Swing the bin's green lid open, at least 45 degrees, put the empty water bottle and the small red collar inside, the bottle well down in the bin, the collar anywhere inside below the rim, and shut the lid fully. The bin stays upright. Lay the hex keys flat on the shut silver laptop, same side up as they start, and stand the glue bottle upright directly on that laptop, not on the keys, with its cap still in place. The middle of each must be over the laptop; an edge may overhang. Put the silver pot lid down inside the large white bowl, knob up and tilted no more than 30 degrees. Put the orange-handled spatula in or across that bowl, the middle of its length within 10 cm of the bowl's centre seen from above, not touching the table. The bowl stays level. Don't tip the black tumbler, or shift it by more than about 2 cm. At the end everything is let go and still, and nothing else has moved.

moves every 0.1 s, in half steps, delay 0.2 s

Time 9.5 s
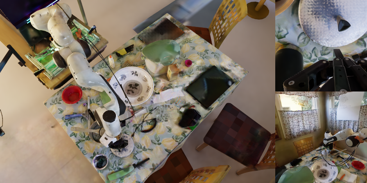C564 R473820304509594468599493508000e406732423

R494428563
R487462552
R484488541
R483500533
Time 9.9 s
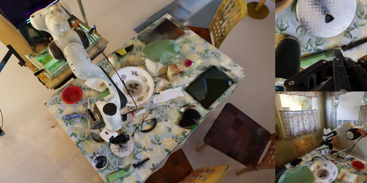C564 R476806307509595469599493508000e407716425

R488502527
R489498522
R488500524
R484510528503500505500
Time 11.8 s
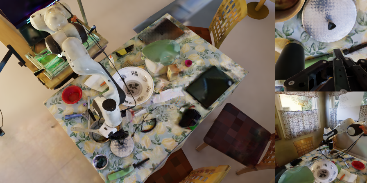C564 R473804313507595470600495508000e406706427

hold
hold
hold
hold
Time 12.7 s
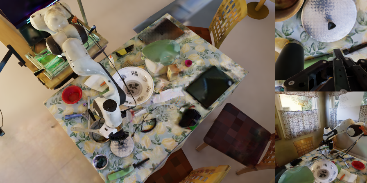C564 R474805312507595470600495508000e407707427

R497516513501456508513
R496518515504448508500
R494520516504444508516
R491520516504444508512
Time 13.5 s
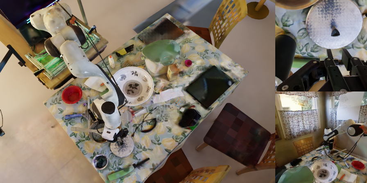C564 R473809314509596474590503542023e404709425

R501518514502442510516
R501516511502442510508
R504526508502448507512
R506536505502454504500
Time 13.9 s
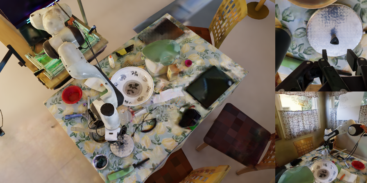C564 R472812317509597479573508568043e402710423

R511556496502468501500
R515574489501480498500
R517580483500488497500
R518578479498490496500
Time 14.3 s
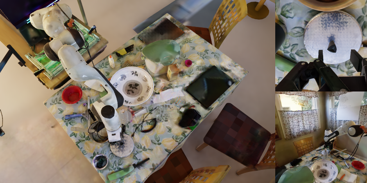C564 R472818319509598483559509581052e402714422

R519566477497492497500
R521554478497494497500
R520530483497494497494
R519512484495494496494
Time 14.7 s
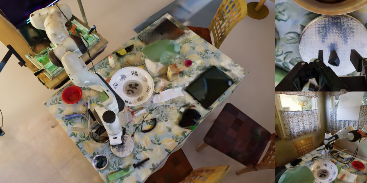C564 R472829318509598484557508582052e403725421

R514500486495494496495
R512494489498494496500
R509492492498494496500
R510494495500494497500
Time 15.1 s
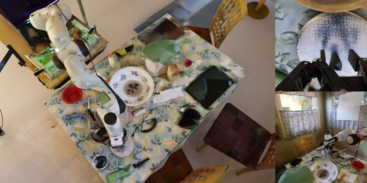C564 R473833316509598483557509582045e404734422

R508498499
R506500500
hold
hold
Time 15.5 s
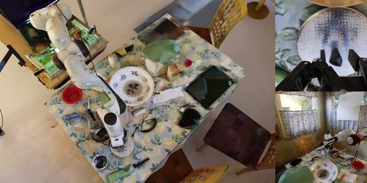C564 R474832316510598483555509583045e404735422

R497500500500500500491
R497498500500502500491
R497498500500502500493
hold
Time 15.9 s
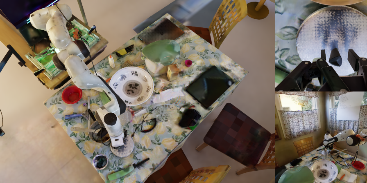C564 R474833315511598483554509583040e404736422

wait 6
R499498502500500500494
R499498502500500500494
R499498502500500500495
hold
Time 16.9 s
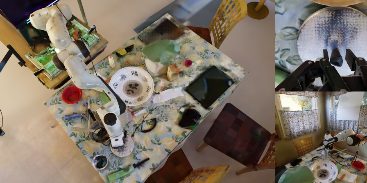C564 R474833315511598483555509583033e404736422

hold
hold
hold
hold
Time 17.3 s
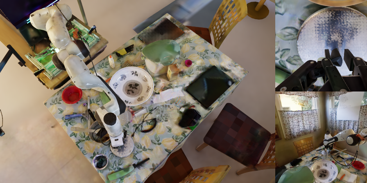C564 R474833315511598483555509583030e404735422

hold
hold
R501500498500500500469
R501500498500500500469
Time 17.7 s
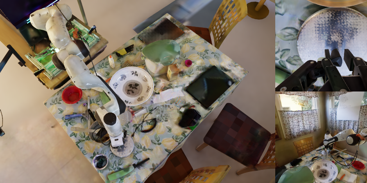C564 R474833316511598483555509583030e404735422

R501500498500500500471
R501500498500500500478
R501500498500500500478
R501500498500500500478
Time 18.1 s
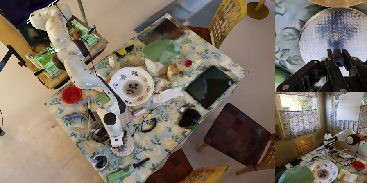C564 R474833316511598483555509583022e404734422

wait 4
R501482498
R500462500
R499430502
R495404506
R488384514
R481374523
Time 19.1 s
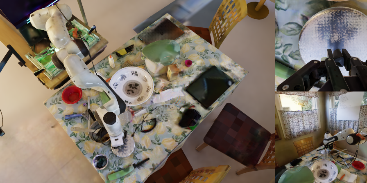C564 R475828314512598481555509583022e404731422

R475378529505500504490
R472386534506500505490
R473424535506500505490
R476462532506500505490
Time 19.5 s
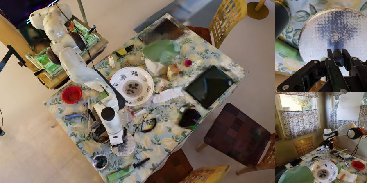C564 R476809313513597480555510583021e402719422

R478490529505500504490
R482506524506500502490
R485506521
R487502515
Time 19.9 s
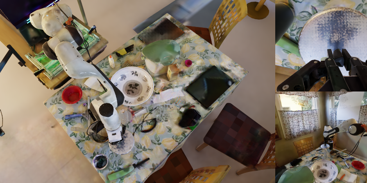C564 R474802315512597481555510583021e401710423

R490498512
R494498510
R498500509
R500504506
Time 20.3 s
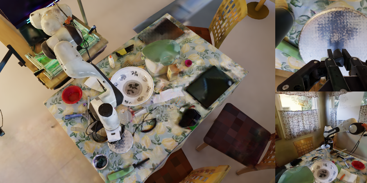C564 R473802316511598482555509583021e400708423

R504504501
R504504498
R503502497
R504502495
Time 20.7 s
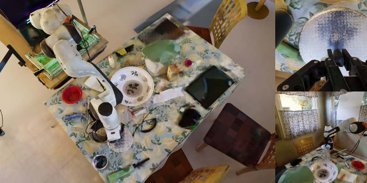C564 R472802317511598483554509583021e399706423

R503500497
R503502497
R503502497
R503502497
R503502497
R503502497
R501502496
R501502496
R501502496
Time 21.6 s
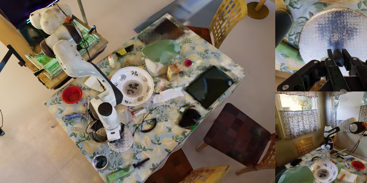C564 R473802317511598483555508583021e400706423

R501502496
R501502496
R525490508497490500490
R547480519497480500490
R568470531497472500490
R579462540497466503490
R579460546496462505490
R574460549498462506490
R567462551496460507490
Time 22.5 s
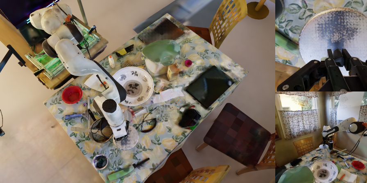C564 R483798321515597483545508589021e402706424

R560464553496460507490
R556464558498458509490
R554464564497458510490
R548464570497458510490
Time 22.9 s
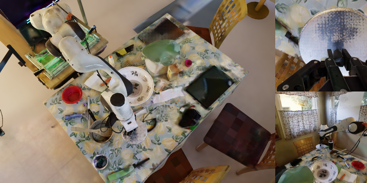C564 R495794328520597485528509596021e405706426

R546466576495458509490
R537472583495458509490
R528476591497458510490
R515482599497458510490
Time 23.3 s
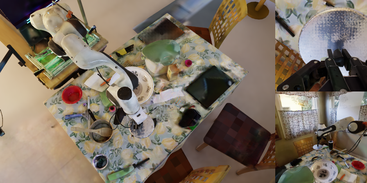C564 R506790337522597487509511599021e408704429

R509486604495458509490
R496492607495460509490
R486498609494462508490
R474502611494464508490
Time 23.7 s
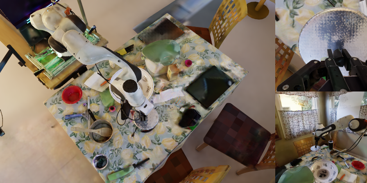C564 R512788350524597492490511599021e408700431

R464506611494466508490
R455508612494466508490
R451510613494466508490
R447510612494466508490
